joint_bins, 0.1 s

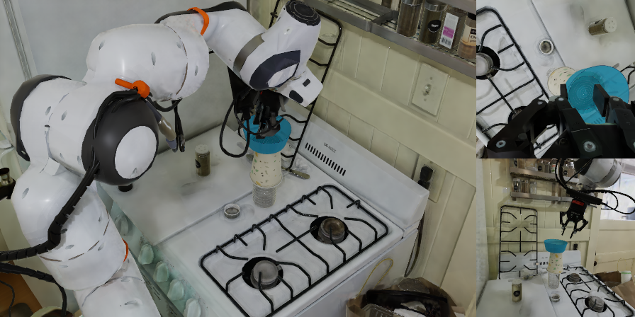R joints -21 -10 25 -122 25 116 31, 517 126 323, 6 31 -95, 61 74 28, 36. Camera -265 -505 1084, 57 51 -65, 67 -75 0

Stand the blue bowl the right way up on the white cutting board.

128 127 128 128 126 129 127 105
